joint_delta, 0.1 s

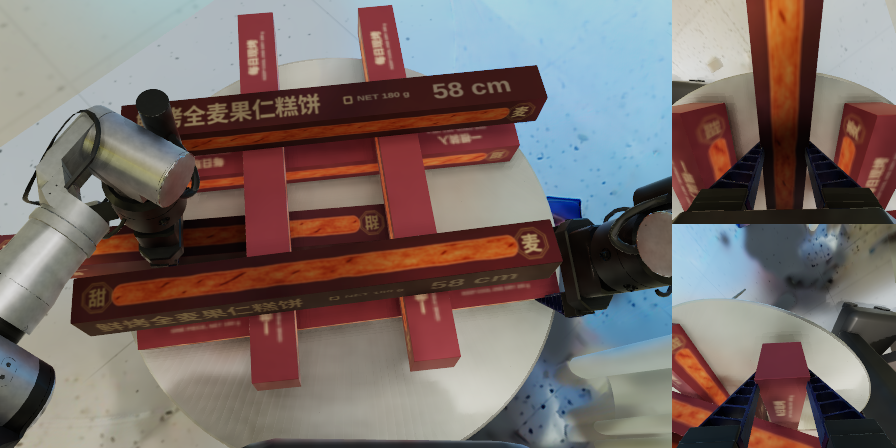R joints -29 -62 28 -86 -78 69 6, 379 -317 68, 13 21 -97, -98 -12 -16, 56. L joints -54 33 -38 -62 49 88 -35, 442 219 43, -2 10 -99, 99 11 -1, 52. Camera 146 -4 901, 36 -2 -93, -1 -100 2

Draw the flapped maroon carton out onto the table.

R500500500500500500500494 L526546514483514493530495
